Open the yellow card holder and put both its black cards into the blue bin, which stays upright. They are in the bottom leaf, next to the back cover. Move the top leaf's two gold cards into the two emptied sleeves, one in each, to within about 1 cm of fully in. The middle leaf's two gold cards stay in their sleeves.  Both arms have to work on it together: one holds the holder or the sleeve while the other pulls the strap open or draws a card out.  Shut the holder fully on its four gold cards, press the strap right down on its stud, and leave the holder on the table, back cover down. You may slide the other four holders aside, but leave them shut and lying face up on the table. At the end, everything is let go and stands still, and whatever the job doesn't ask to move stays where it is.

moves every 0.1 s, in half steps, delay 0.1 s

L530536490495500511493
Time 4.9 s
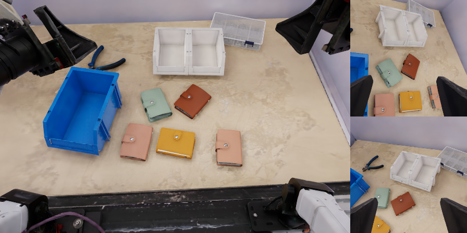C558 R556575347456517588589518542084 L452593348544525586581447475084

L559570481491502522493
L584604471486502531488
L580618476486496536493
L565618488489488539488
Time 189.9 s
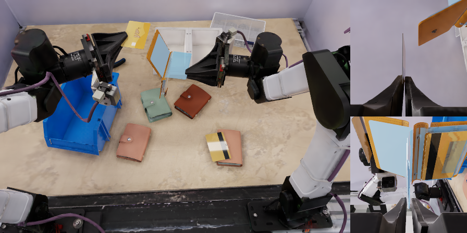C558 R508625360401501515501600499006 L472601367591500541497600506000

L489546499481496511500
L490548502482496509500
L490538502486494509500
L489536503489494508500
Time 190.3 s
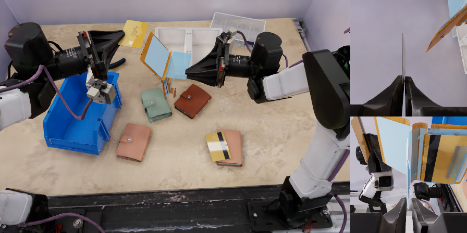C558 R508625360401501515501600499006 L471601367592504539495600502001

L489530503490494506500
L491522504493494505500
L492516503494494504500
L496510500
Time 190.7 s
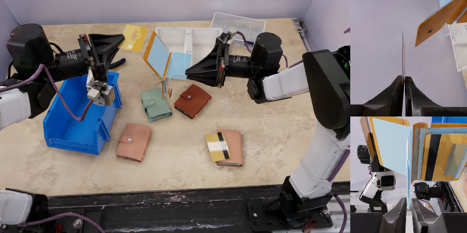C558 R508625360401501515501600498006 L470605367591508540492600499001

L498504499
hold
hold
hold
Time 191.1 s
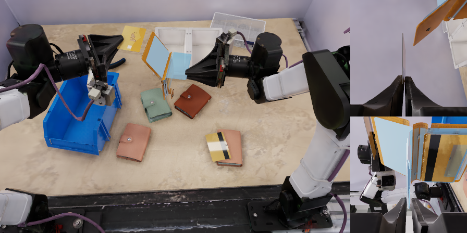C558 R508625360401501515501600498006 L470605367590509542491600497001

L502502496
L502502496
hold
hold
hold
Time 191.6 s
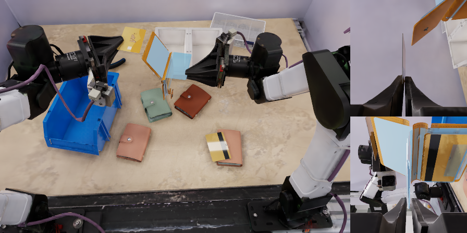C558 R508625360401501515501600498006 L470606367590509542491600497001

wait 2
L497502471499494502500
L491506444495488504500
L483510419492482507500
L490506441492486507500
L486524448486482509500
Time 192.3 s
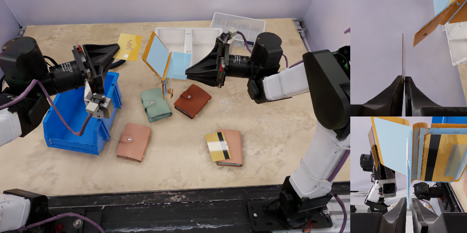C558 R508625360401501515501600498006 L468603357588509546491600499001

L484546447478478511500
L483558433475474514500
L492558428477474515500
L501572440476472517500
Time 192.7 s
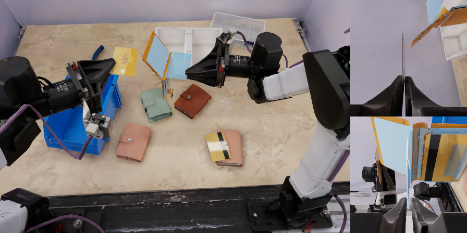C558 R508625360401501515501600498006 L468604346585512552488599497001

L501584467474474516500
R504494505 L509596487473472518500
R510490507 L514596503478472516500
R513486509 L527592505483472516500
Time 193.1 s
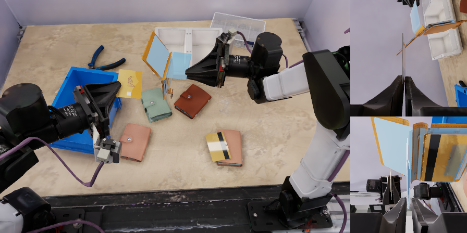C558 R508625360401501515501600498006 L471612337581521556483598489001

R518480514 L537588503486476513500
R520474517 L537570510493474510500
R521470520 L538556513498472504500
R514472516 L523528516501476498500
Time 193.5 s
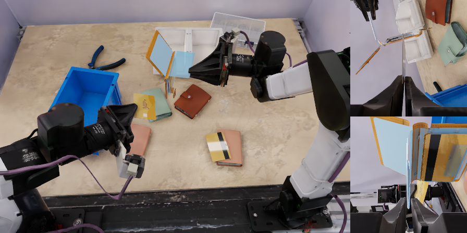C558 R510624361401502516501600496006 L479630334574536556471593477001

R515470514505496503495 L528522521502478496500
R517468515 L534522526503478495500
R519466519 L545534525499480497500
R522462523 L556540531498484495500
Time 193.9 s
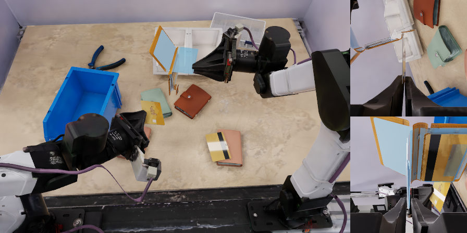C558 R512622362401501515501600496006 L484639335568542561469591473000

R525462522 L559524548499484488500
R520466517 L556492553505486482500
R517470515 L566486561506488480500
R514474512 L566486563506488480500
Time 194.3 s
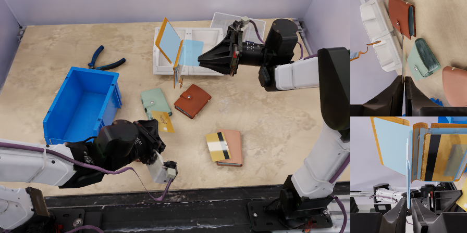C558 R516618365401501515500600497006 L490651338562549561465587466001

R510476512 L561494565505490482500
R508480511 L551500562503490486500
R504482509 L545492557503492486500
R504484506 L546488551503494486500
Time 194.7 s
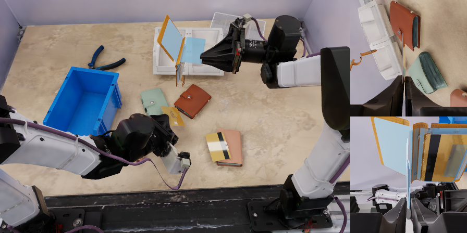C558 R517617366401501515500600497006 L496655344561548563468588464001

R504484506 L542488544503494486500
R503484508 L532488534504496488500
R504486506 L527488530503496490500
R502490505 L527484530503498490500
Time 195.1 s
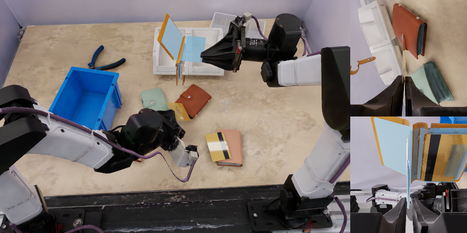C558 R517616366401500514500600498006 L500656348561547564470588464001

L529484531503498490500
L528486532503498490500
L529490531502498492500
L529490531504498493500
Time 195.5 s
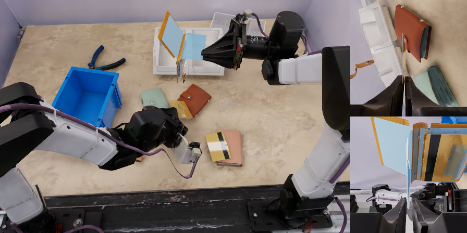C558 R517615366401500514500600498006 L502656351560547565471588463001

L525488526504498493500
L519486521504500493500
L516486517504500493500
L516484517504500493500
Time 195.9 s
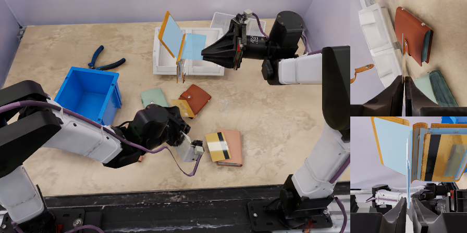C558 R517615366401500514500600498006 L503657352560547565471588463001

L516484517504500493500
L516484517504500493500
L514486516504498493500
L511492510
L505496503
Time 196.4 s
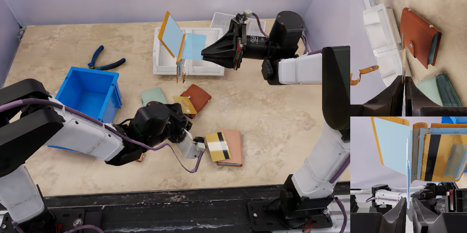C558 R517615366401500514500600498006 L505655354561545565473589464001

hold
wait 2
L503506508497500501508
L508514515
L511520522
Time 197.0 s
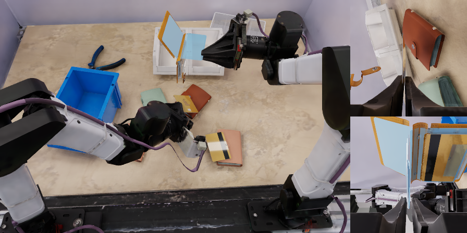C558 R517615366401500514500600498006 L506655355562543566475590465001

L509530522
L504528513
L504522506
L504516502
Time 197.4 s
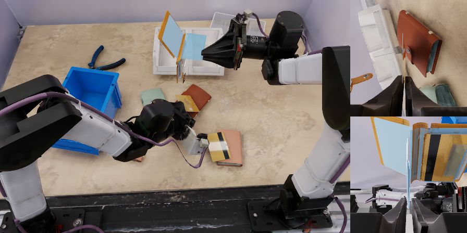C558 R517615366401500514500600498006 L507659358561545566474589463001

L502514501
L502516501
L501522498
L499526497
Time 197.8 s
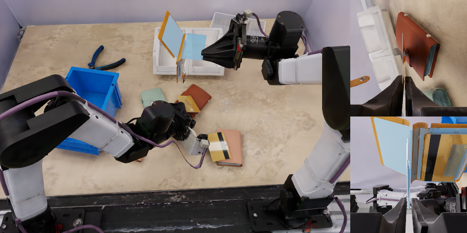C558 R517615366401500514500600498006 L508660358561543566475590464001

L496530495497502505500
L494534495496502507500
L492538494496502507500
L492542494495502509500
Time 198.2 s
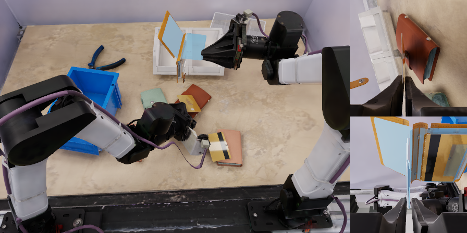C558 R517615366401500514500600498006 L508661359562541567477591465001

L490546493495502509500
L488544492493502510500
L487540491492502512500
L486540488491502513500
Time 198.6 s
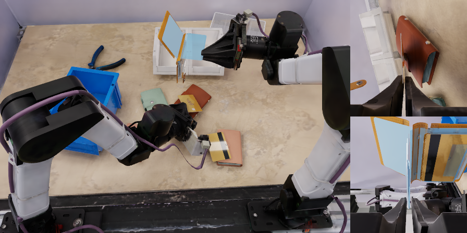C558 R517615366401500514500600498006 L509662359563539567479592467001

L486538488491502513500
L486538488491502513500
L486538488491502513500
L486538488491502513500
L486538488491502513500
L488536489492502512500
L488534489492502512500
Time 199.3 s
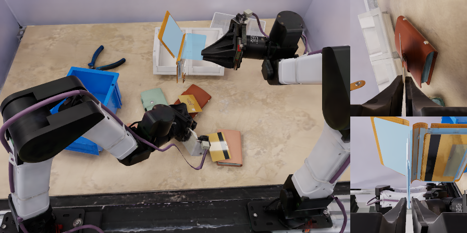C558 R517615366401500514500600498006 L509663359563540567478592467001

L488530492493500510500
L488524492494500508500
L490520493495500506500
L492518494495500504508
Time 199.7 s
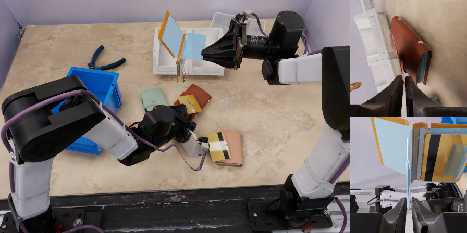C558 R517615366401500514500600498006 L509664359562542566476591466002

L492516494
L494512495
L496508495
L496508495
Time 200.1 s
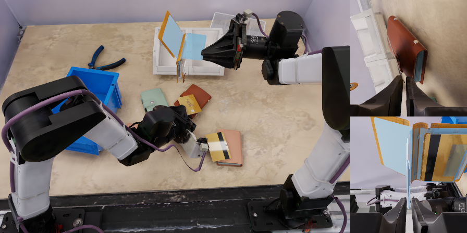C558 R517615366401500514500600498006 L508665358562543566474590465003

L495506497497498501514
L495504497
L500496500
L518460514509498487495
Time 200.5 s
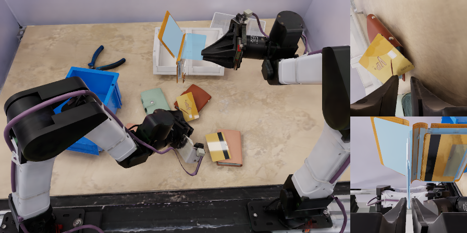C558 R517615366401500514500600498006 L505671356559550563469587461015

L516464513508498488495
L516462513508500488495
L518460514510500489500
L516462513510500489500
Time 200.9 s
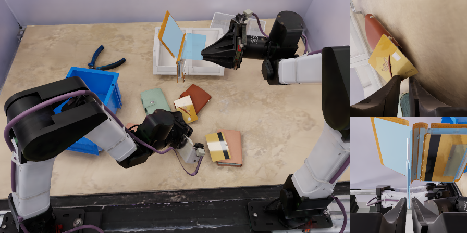C558 R517615366401500514500600498006 L505672356559551563469586460010

L516464513510500489500
L516466513510500489500
L516468513510500489500
L516468513510500489500
L514470512510500489506
L514470512510500489506
L514470512510500489505
L512474511509500491500
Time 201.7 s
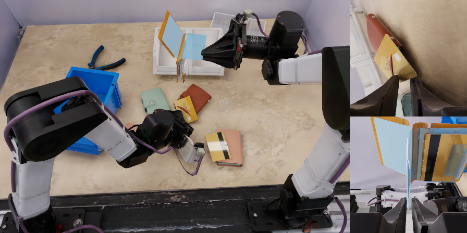C558 R517615366401500514500600498006 L505671356559550563470587460015

L512474511509500491500
L512476511506500492500
L510482507505500494500
L508486506505500496500
